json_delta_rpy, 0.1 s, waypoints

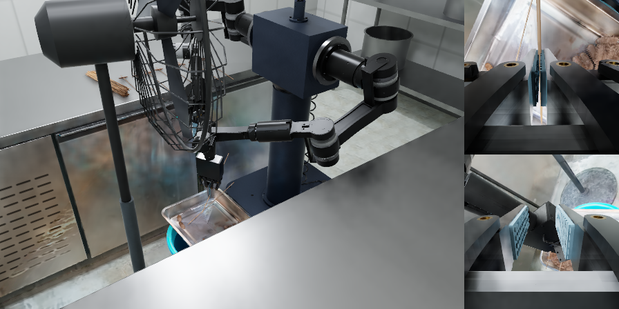R 417 -30 741, 40 68 -61, 31 -73 -61, 28. L 397 14 483, -10 -18 -98, -59 81 -9, 1. Camera 1024 1099 1522, -46 -69 -56, -83 56 0

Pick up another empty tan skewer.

{"right": {"position": {"x": -0.6, "y": 0.4, "z": 0.1}, "rotation": {"roll": -0.8, "pitch": 0.3, "yaw": -0.4}, "grip": 0.35}, "left": {"position": {"x": 2.5, "y": 5.0, "z": 11.8}, "rotation": {"roll": 0.5, "pitch": 2.5, "yaw": 1.1}, "grip": 0.01}}
